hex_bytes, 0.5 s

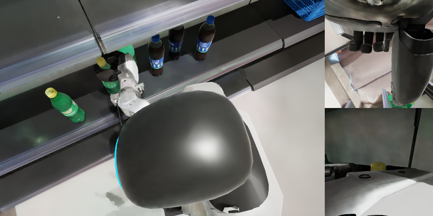R -212 557 406, -88 2 47, 47 0 88, 28, tips -43 81 193, -45 124 200, -40 77 130, -64 82 125, -80 90 121. L -169 628 -193, -91 15 39, -42 -24 -88, 104, tips 6 43 197, 11 170 209, 21 89 128, 40 92 130, 61 100 128. Camera 785, 0 92 39, 100 0 0

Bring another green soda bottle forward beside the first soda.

8DE7FE80682B7F5809E6B800800800800800800800800800800800800800800800800800800800800800000800800800800800800800800800800800800800800800
